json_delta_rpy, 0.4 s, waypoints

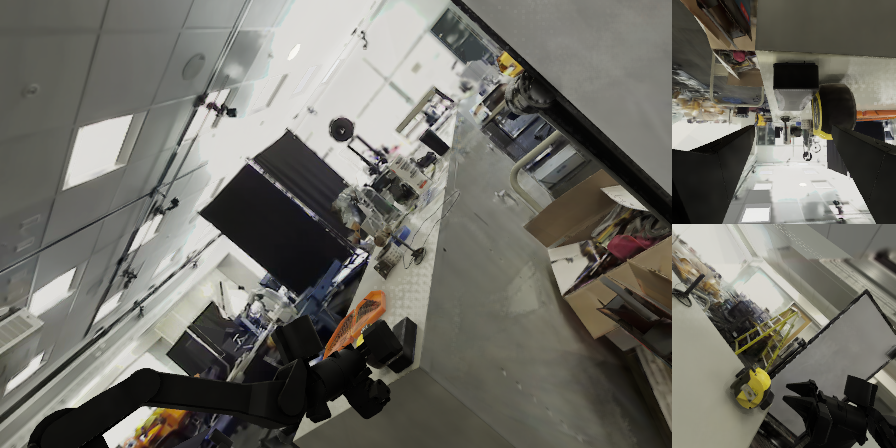R 416 129 77, 76 43 -49, -49 87 -1, 70. Camera 152 -529 342, 54 84 -7, 52 -40 -76

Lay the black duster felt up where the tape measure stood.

{"arm": {"position": {"x": 10.8, "y": 9.4, "z": -49.3}, "rotation": {"roll": 8.5, "pitch": -13.5, "yaw": -1.1}}}
